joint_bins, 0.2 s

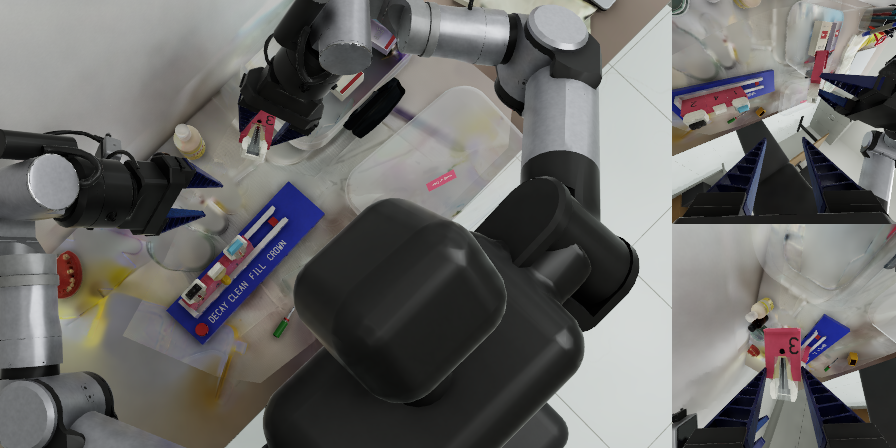R joints -49 -56 31 -103 -83 75 13, 408 -109 219, 18 45 -87, -82 -42 -38, 50. L joints -76 43 -51 -69 114 88 49, 372 18 274, -30 -57 -77, 12 -82 56, 54. Camera 55 67 1439, 14 -13 -98, -69 -72 0

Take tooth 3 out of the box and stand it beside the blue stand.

129 132 126 123 125 128 159 22 128 128 128 128 128 128 128 132
